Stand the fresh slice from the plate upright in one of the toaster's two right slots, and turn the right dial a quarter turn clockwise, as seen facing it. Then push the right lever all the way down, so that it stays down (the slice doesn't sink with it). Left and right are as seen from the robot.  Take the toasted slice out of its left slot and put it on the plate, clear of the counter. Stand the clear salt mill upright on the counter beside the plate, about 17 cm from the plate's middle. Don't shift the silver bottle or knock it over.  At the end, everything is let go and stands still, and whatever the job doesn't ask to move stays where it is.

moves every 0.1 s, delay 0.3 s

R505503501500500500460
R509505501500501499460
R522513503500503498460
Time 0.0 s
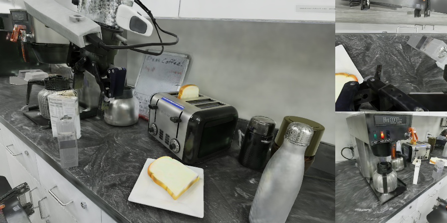C521 R459537352475596515419471550088e378452275

R534519504500506496470
R549528504499511494480
R559534504498514492490
R566537504498518490500
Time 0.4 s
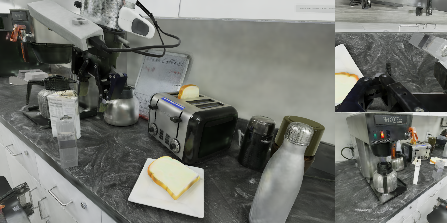C521 R462539352476596515419472552060e379451277

R569537505497520489500
R571535506497521489500
R572534508497521489500
R574532510498521489500
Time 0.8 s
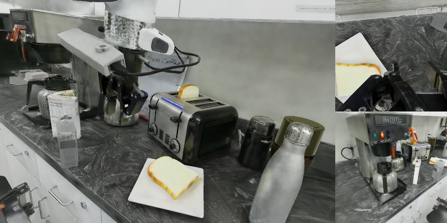C521 R475547353485597518424477560045e385448283

R576531512498521490500
R577532514498521490500
R578533515498521490500
R578536516498520490500
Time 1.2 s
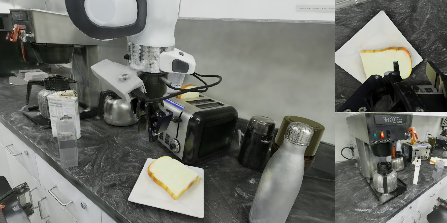C521 R496558355502599517437488577045e396445296

R577537516498520491500
R567536516498518492500
R558534516498516492500
R542528514499512493500
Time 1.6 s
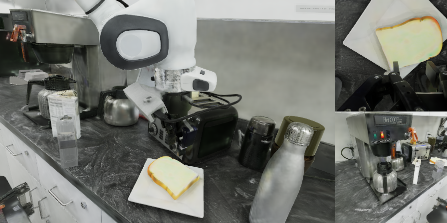C521 R513566358514598514451494587045e408446309

R529521512500509495500
R518511509501505497500
R512502507502503498500
R509497507502502498500
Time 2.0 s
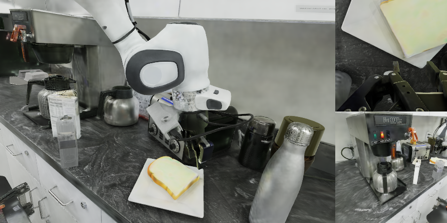C521 R530578360523597508466500594045e421452324

R507495506502502498500
R506496506
R505496505
R504497505
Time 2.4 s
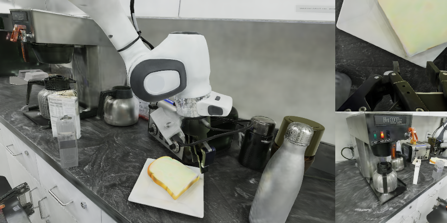C521 R532581361525597507468501595045e424454328

R502499504
R501500503
hold
hold
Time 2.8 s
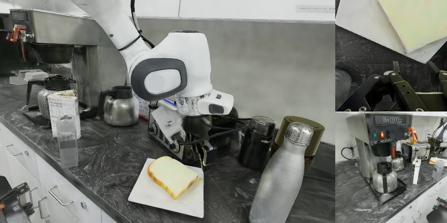C521 R533580362526596508469500595045e424454328

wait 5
R501505499
R502510499
R502522499
R502532499
R502532498
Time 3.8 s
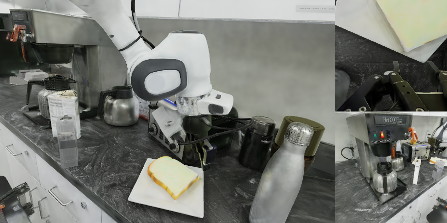C521 R534580362526596509470500595045e424455329

R502529497
R498517498
R494507499
R489501502500495500500
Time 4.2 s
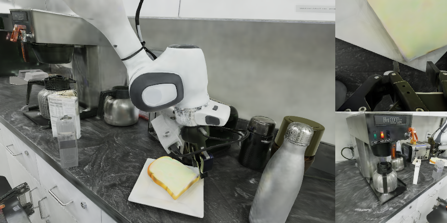C521 R533588363526596508471499596045e427457332

R485499504500492500500
R480499505500489500500
R477499505501488500500
R474499504501487501500
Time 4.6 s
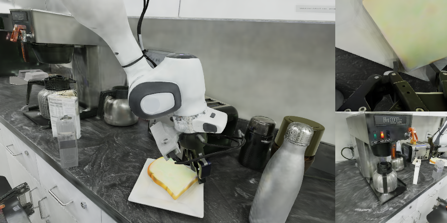C521 R533592363526596508471500596045e429459334

R472499503501487501500
R470500503500486501500
R469500503500486501500
R467500503500486502500
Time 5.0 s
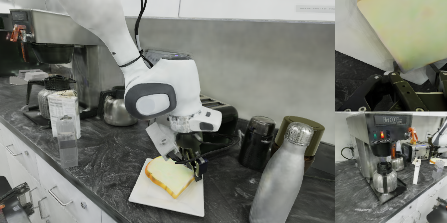C521 R531592366526596510463501593045e429459333

R466499503500486502500
R466499503500486502500
R466498502500486502500
R466498502500486502500
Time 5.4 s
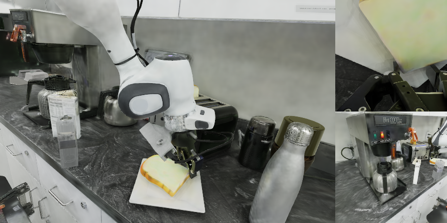C521 R526592369526596513453501588045e428457332

R466497502500486502500
R467497502500487502500
R469497501500488502500
R474498499500491502500
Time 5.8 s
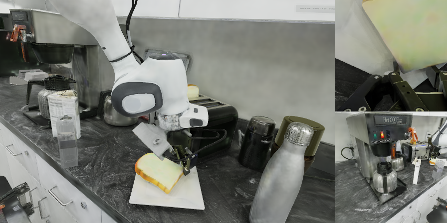C521 R521592371524596516442501582045e426456329

R478498498499494502500
R482499496499495502500
R483499496499496502500
R484499496499496502500
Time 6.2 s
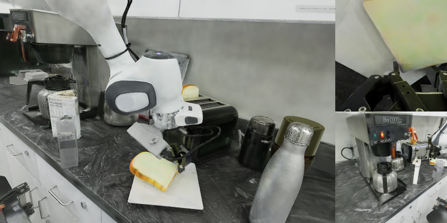C521 R517592373522596518436500577045e425455328

R484499496499496502500
R485498496499496502500
R487498496500497501500
R489498496500497501500
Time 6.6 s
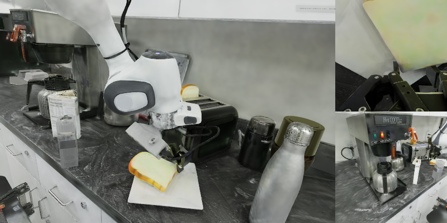C521 R516592373522596518436501577045e424455328

R491498497
R494498497
R496498498
R498497498
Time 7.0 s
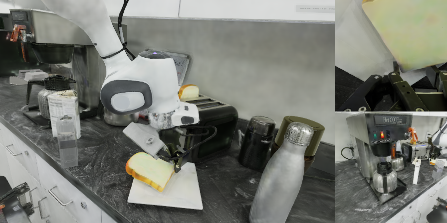C521 R514592373521596518434500575045e423454327

R500497499
R502497500
R502497501
R501498501
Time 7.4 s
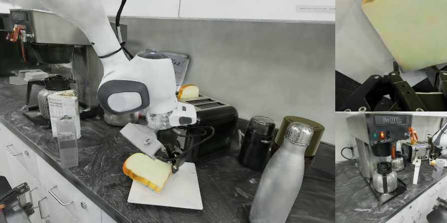C521 R512592372521596518433500574045e423453326

hold
hold
hold
hold
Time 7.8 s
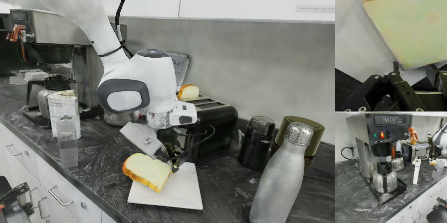C521 R512591372521596519433500574045e422453326

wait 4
R497500501
R492500500
R488500500
R483499499
R485499499
R488498499
R493498499
R495498499
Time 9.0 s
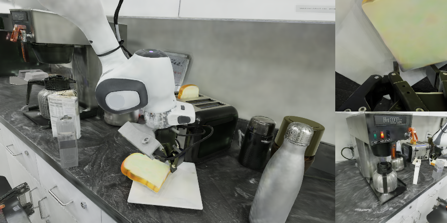C521 R510592372520596519433500574045e422453326

R496499499
R496499500
R497499500
hold
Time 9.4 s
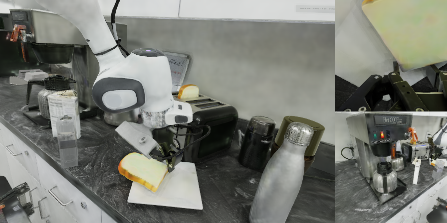C521 R509591372519596519432499574045e420452325

hold
R502500499
R502500499
R502500499
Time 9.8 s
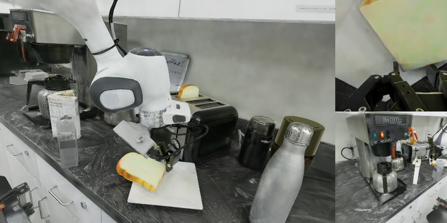C521 R507591372520596519433499574045e420452325

R502500499
hold
hold
hold
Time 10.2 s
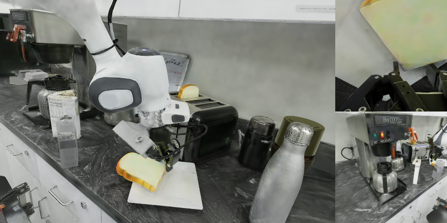C521 R507591372520596519433500575045e419452325

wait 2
R504496500
R506491500
R506482500500500501508
R505474501501501502508
R498470496505505506506
R491468490508508509500
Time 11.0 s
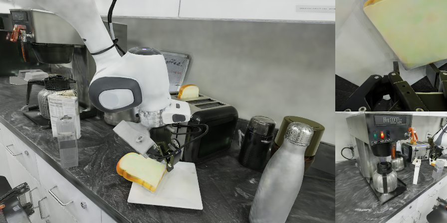C521 R508590371521596519434500575046e419451324

R482472480514514513500
R475476472518518515500
R468483467521520515500
R464487466523521515500
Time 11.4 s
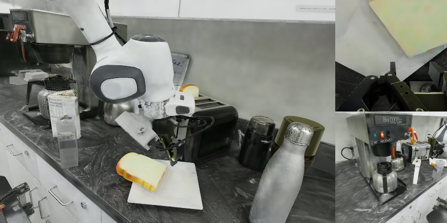C521 R509583370520596522438495579053e415449320

R462491470525522514500
R462493475526522513500
R463494480527523511500
R465495484528523510500
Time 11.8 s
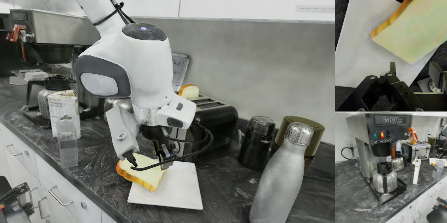C521 R503579360513592536461471588053e408446312

R466496489529524509500
R468497492530524509500
R471498496530524508500
R474499499530525507500
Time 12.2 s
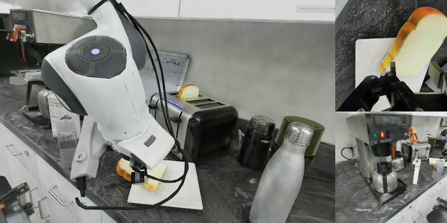C521 R492580353514583554490446584053e402445304

R479501504530525506500
R482504507529525505500
R489506508525523504500
R496511508521520503500
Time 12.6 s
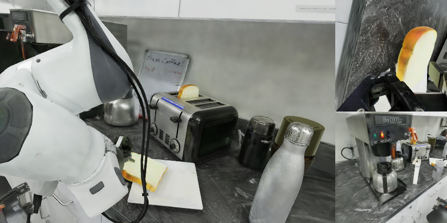C521 R482583351522567571517426564053e400445300

R504512505515514501500
R509513503510510500500
R512510499505506499500
R513507498502504498500
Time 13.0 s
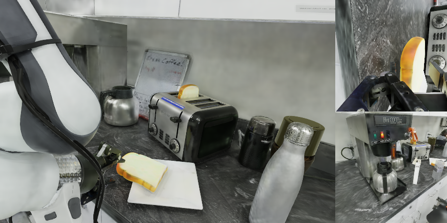C521 R475584355535549580535414537053e403445300

R514503497501503497500
R515500497500503496500
R515499498500502496500
R515499498500502496500
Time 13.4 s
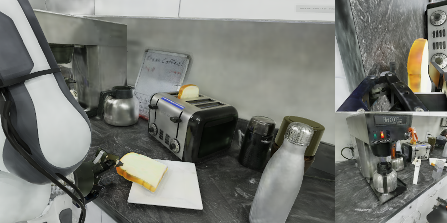C521 R474587356538545581539413530053e408446304

R512500498500502497500
R508502498
R503502499
hold
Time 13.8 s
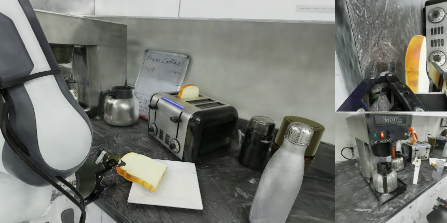C521 R476587355540544580537412529053e409446304

hold
R499499502
R499499501
hold
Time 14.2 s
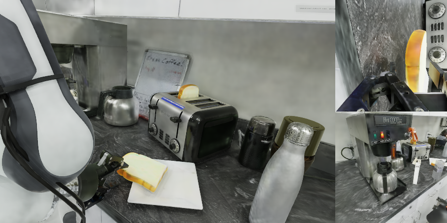C521 R478587355542544580537412529053e411447306

hold
hold
R500501503500499500500
R500502506500498500500
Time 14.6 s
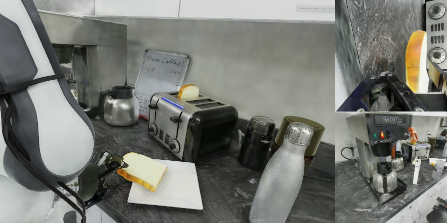C521 R478587355542544580537412529053e411447306

R500505509500496500500
R501508512500496500500
R503508514500496501500
R505508516
R506507517
R507505519
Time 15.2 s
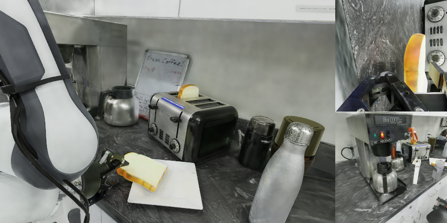C521 R478587357540543581536411529053e412447307

R507505519
R506505519
R506505517
R505505516
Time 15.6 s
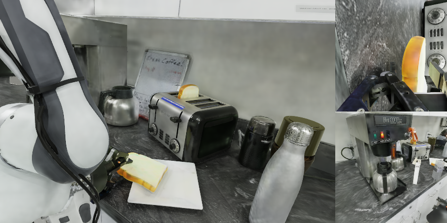C521 R480588361539543582535411530053e415448310

R503505511
R502506507
R500505503499500503500
R500505502499501503500
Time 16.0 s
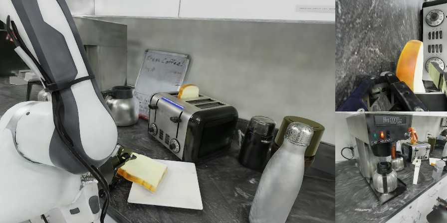C521 R482588366539542582534411530053e416448313

R499505502499501503500
R499505502498500503500
R498505502498500502500
R499505500
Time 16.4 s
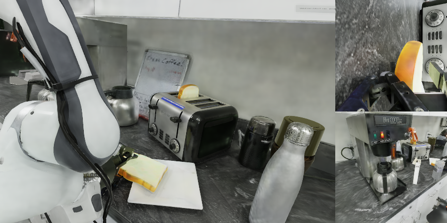C521 R482588367539542582534411529053e417449313

R499505499
R499505499
R498505498
R498505498
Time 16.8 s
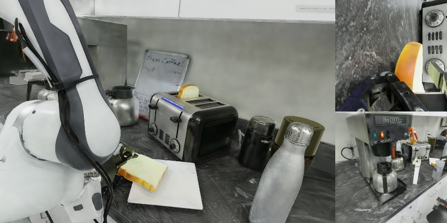C521 R482588368539542582534411529053e417449314

R498505498
R498502497
R497499497
R497495497500500500500
R497491497502500499500
R497488497504500498483
R497485497506500498483
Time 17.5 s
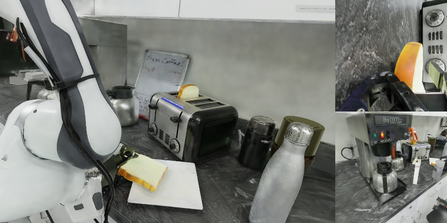C521 R483588368539542582535411529053e416449314

R497482497507500497469
R496480498507499497479
R495479498506499497464
R494477498505498497470
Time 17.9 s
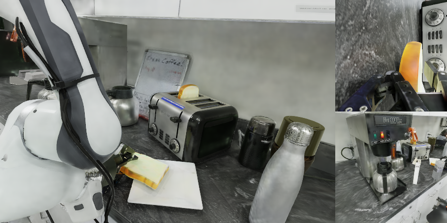C521 R483587368539542582535411529038e416449314

R494475498505499498480
R493476497504499498485
R492476495503500500487
R492474495502501500487
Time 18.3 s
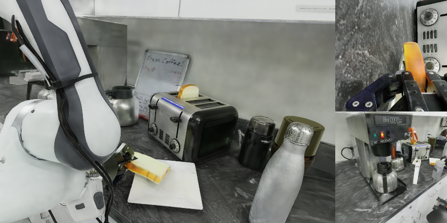C521 R484585368540539583534410526015e416448313

R496462496500505501487
R498450498499508502490
R505435504499514504490
R509423509500519505490
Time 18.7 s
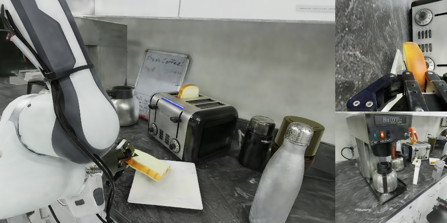C521 R484582368541539583535410525014e411447310

R515418512503523505490
R521417513505524505490
R528422513508525505490
R533429513509524506490
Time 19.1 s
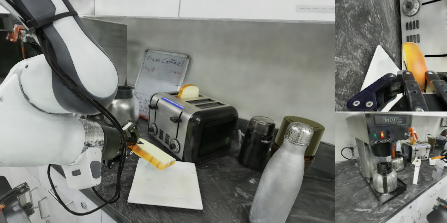C521 R488570369550545574544414523014e397445300

R536440513511522506490
R538448511512520506490
R540454509514519506490e492498532
R542460509515519506490e489498546
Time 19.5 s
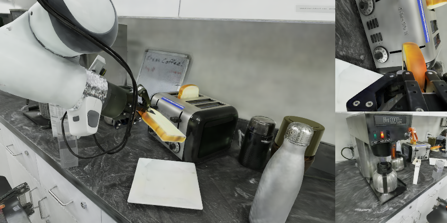C521 R494551374563545564553415507014e386446293

R544462512518519508490
R546463516521519509490
R548465518525518510490
R549466518528517511490
